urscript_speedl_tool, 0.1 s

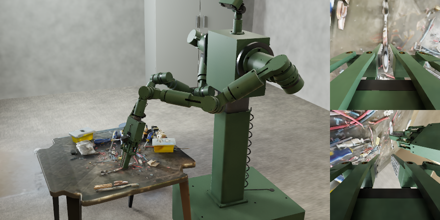R -193 742 1740, -40 55 -73, 23 -71 -67, 27. L -185 838 1577, -28 94 -20, -59 0 81, 14. Camera 860, 0 34 94, 100 0 0

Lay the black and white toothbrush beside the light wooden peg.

speedl(in_tool([0.000, 0.000, 0.000, 0.00, 0.00, 0.00]), a=5) # right
rq_move(172) # right
speedl(in_tool([0.061, -0.003, -0.143, 0.00, 0.00, 0.00]), a=5) # left
rq_move(230) # left
